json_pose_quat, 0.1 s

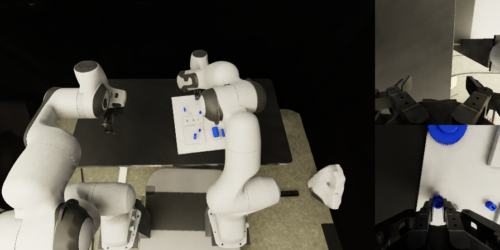R 657 -135 48, 0 -1 -100, -96 -27 0, 14. L 324 250 297, -4 1 -100, -100 0 4, 85. Camera -182 -46 1140, 50 -2 -86, -3 -100 1
{"right": {"position": [0.657, -0.135, 0.048], "rotation": [0.003, 0.798, -0.603, 0.002], "gripper": 0.014}, "left": {"position": [0.324, 0.250, 0.297], "rotation": [0.012, 0.707, -0.707, -0.016], "gripper": 0.085}}

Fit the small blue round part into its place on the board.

{"right": {"position": [0.657, -0.135, 0.043], "rotation": [0.003, 0.799, -0.602, 0.003], "gripper": 0.000}}
